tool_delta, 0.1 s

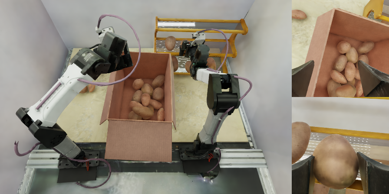R 249 667 714, -14 5 99, 99 2 14, 69. L -116 537 467, -2 60 80, 97 -19 16, 81. Camera 859, 1 88 48, 100 -1 0

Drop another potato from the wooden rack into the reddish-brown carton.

R539498424505503500459 L519417530508508487504
